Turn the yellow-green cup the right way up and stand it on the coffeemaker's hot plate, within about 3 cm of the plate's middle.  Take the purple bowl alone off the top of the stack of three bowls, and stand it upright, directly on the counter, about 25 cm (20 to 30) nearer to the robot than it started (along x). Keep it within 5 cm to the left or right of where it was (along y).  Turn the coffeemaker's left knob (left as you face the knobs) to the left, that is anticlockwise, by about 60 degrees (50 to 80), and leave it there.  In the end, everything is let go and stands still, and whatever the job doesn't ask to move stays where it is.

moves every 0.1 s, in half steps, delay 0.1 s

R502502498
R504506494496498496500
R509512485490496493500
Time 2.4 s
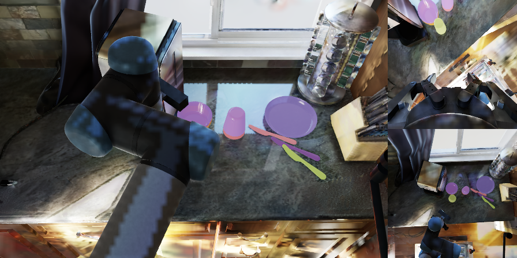C555 R476669356502600499573498432085

R516520473481492489500
R524528462473488484500
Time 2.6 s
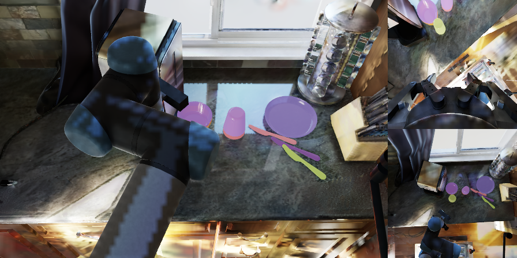C555 R477670355504600498574496433085

R533534452465484478500
R540536441456478473500
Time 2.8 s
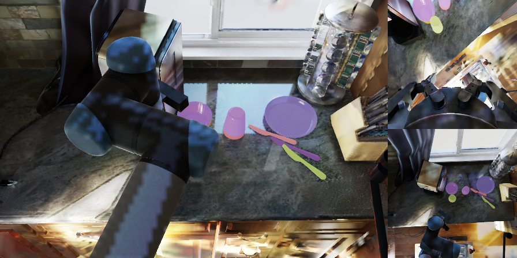C555 R478671354506600494575491434085

R550534435450472469500
R558530430444468464500
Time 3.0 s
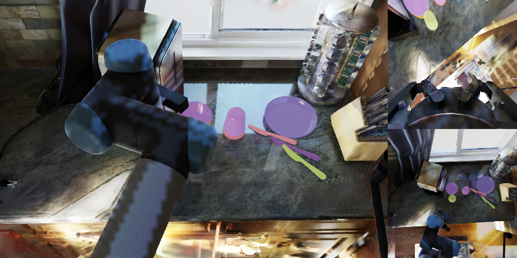C555 R481673350514598484577479440085

R566522432437462460500
R572512435433456454500
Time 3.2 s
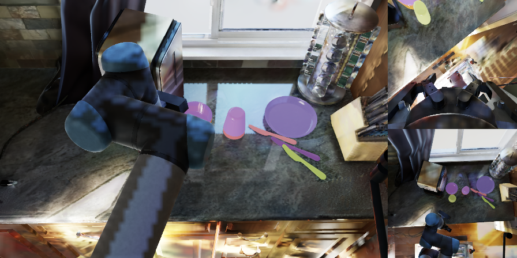C555 R485675346523594474578466448085

R579500443429450450500
R581486457427442449500
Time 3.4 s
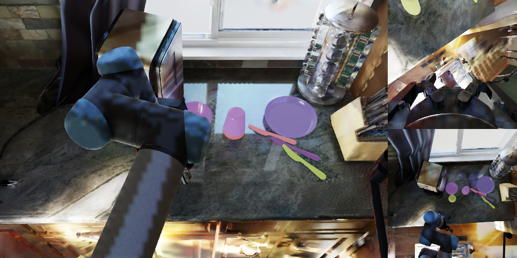C555 R489675342535587464579452461085

R583472477424436445500
R582460499422430443500
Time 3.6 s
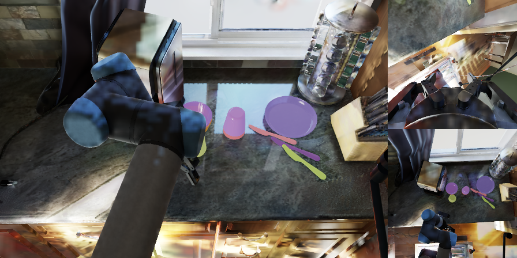C555 R494674339548576456576439478085

R576450525420424441500
R566442554420418439500
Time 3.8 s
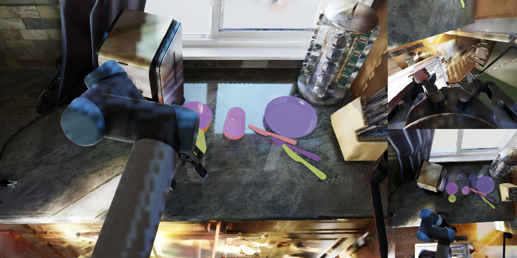C555 R499671339564562453570428500085

R552438585420414439500
R533438614420408439500
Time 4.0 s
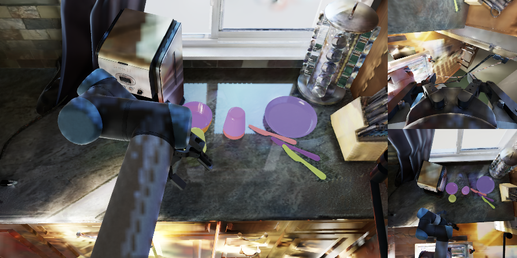C555 R504667342578545457558422523085

R509444642422404439500
R483454665422400441500
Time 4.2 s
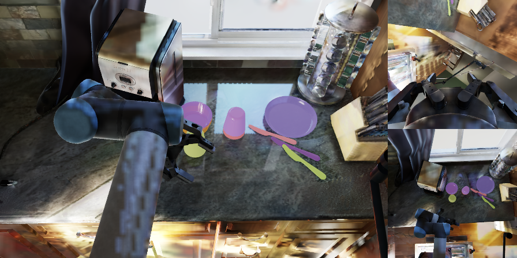C555 R506663349590528467541421546085

R454466683424398443500
R424484695426396445500
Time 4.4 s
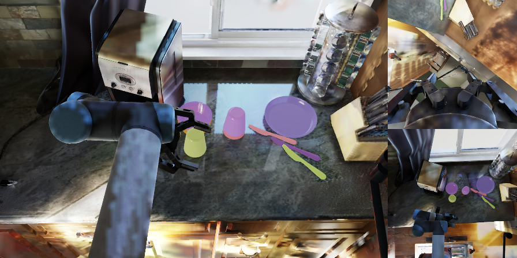C555 R505660359598512483520426564085

R395502701428396446500
R368522699433396450500
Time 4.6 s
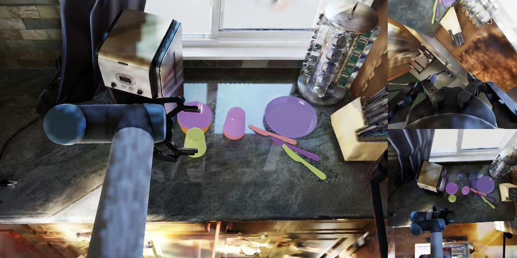C555 R501658371600499504497436577085

R344542692435396454500
R323560678439398458500
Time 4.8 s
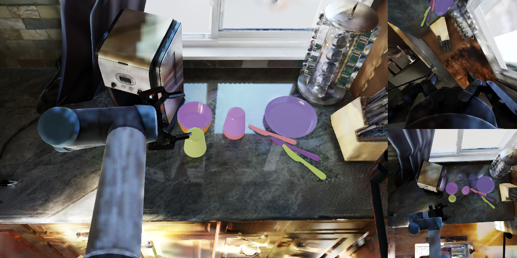C555 R495659380598493520479445581085

R310576658443400462500
R300588637446404463500
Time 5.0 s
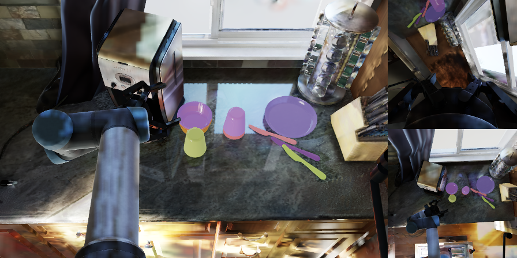C555 R483662394587487547452461579085

R297596613450410467500
R301600591454416471500
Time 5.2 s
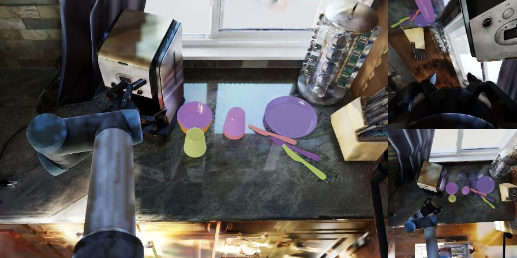C555 R471667402575487564435474571085

R310602568458424475500
R325598549463432478500
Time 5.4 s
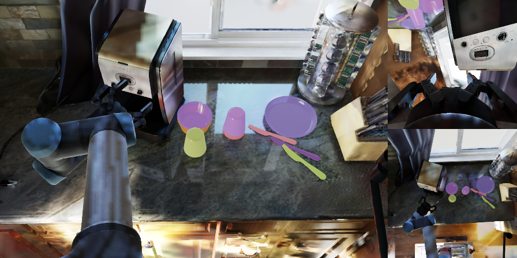C555 R459672408562490577422484561085

R344592534467440482500
R367582521473450486500
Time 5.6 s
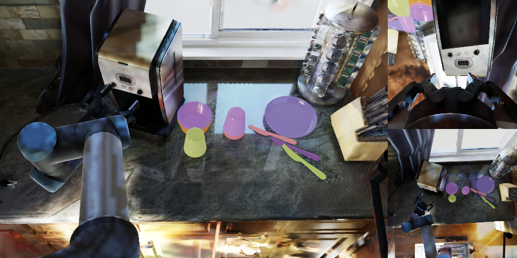C555 R451676410554492584416490553085

R392568511477460489500
R422552505484470493500
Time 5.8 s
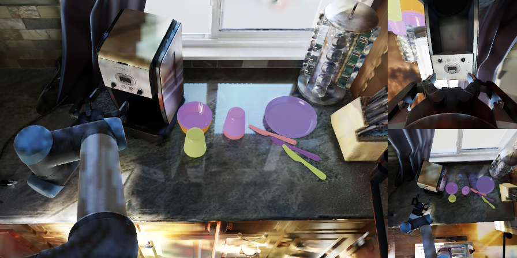C555 R441682412542496591409496542085

R450538501488482495500
R472526498492488497500
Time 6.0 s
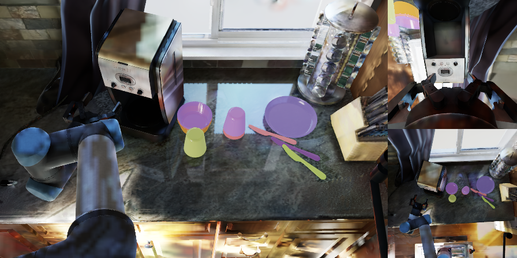C555 R437684413536498593407498536085

R484518497494494498500
R492514497
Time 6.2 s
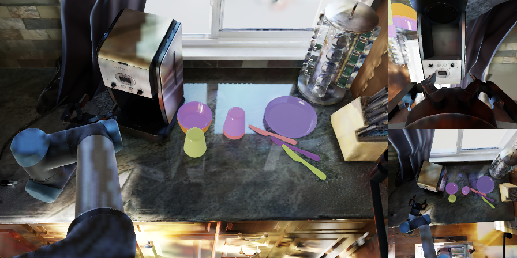C555 R436685413535499594406499535085

R496512496
R496510498
